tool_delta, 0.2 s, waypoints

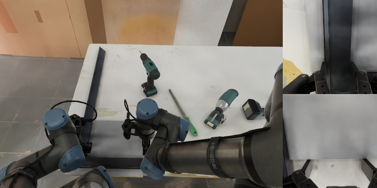R 22 865 354, 0 100 -1, 3 1 100, 87. L -271 840 298, 0 100 0, 100 0 -2, 45. Camera 867, 0 80 60, 100 0 0

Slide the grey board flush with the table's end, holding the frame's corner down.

R510499500500500500500 L500490500500500500460
